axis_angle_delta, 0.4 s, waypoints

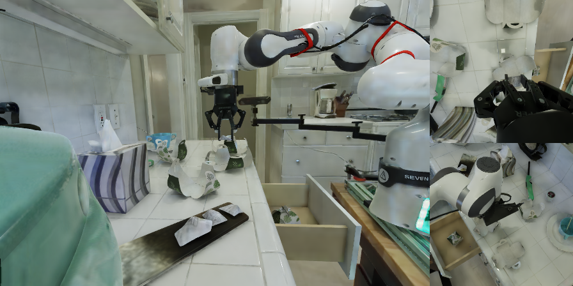R 470 -159 316, 0 1 -100, -100 4 0, 40. Camera 428 550 450, 11 -97 -21, -99 -11 -2

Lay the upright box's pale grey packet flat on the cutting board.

position: 2.9 15.5 0.0; rotation: -0.02 0.00 -1.00 15.3; gripper: 2.0
